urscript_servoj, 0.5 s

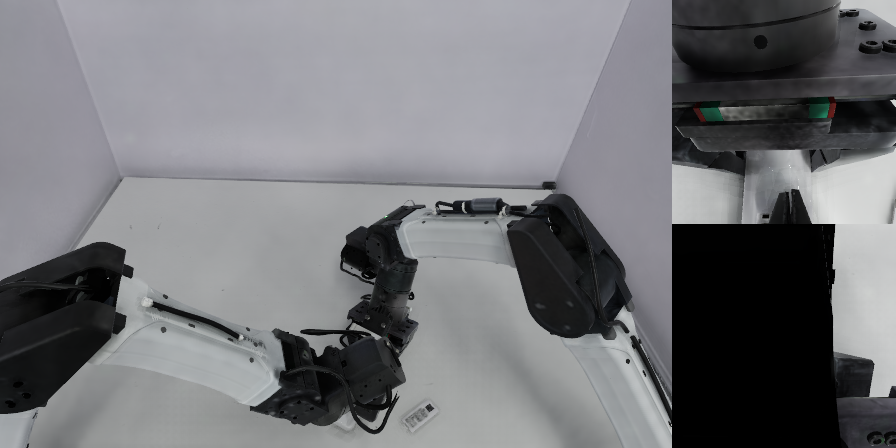R joints 45 136 104 -68 -25 72, 240 -62 15, -42 19 -89, 49 87 -4, 50. L joints -75 119 73 -9 -30 -37, 206 -52 45, 61 -35 -71, -50 -87 0, 0. Camera -165 1 671, 76 0 -66, 1 -100 2
servoj([0.7799, 2.3669, 1.8097, -1.1927, -0.4410, 1.2612]) # right
rq_move(121) # right
servoj([-1.3166, 2.0777, 1.2743, -0.1548, -0.5309, -0.6399]) # left
rq_move(255) # left

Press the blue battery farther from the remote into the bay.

servoj([0.7759, 2.3609, 1.8007, -1.1884, -0.4375, 1.2644]) # right
rq_move(148) # right
servoj([-1.3281, 2.0626, 1.2082, -0.1210, -0.5400, -0.6512]) # left
